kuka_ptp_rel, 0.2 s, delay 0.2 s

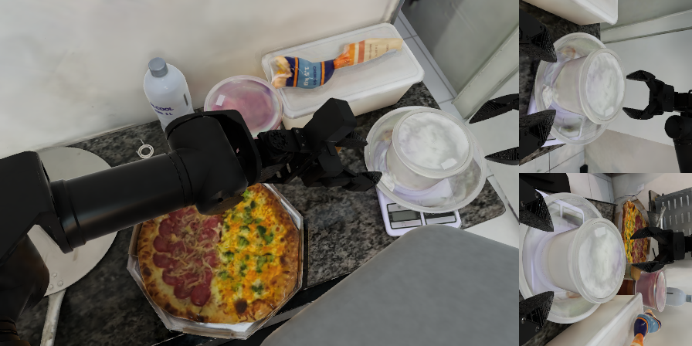R joints 6 -71 -2 -64 -48 -21 96, 344 -466 129, 18 86 -49, 98 -21 0, 77. L joints -90 20 -106 -100 77 14 -11, 370 -239 146, -5 -87 -49, -100 5 0, 61. Camera 151 62 754, 39 -14 -91, -33 -94 0

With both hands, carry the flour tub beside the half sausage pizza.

R: PTP_REL {A1 0.46, A2 -1.40, A3 2.06, A4 -0.50, A5 -1.42, A6 -1.31, A7 -1.43}
R: GRIP(60.8)
L: PTP_REL {A1 0.70, A2 -1.67, A3 0.00, A4 1.66, A5 -0.18, A6 -0.16, A7 0.18}
L: GRIP(61.5)
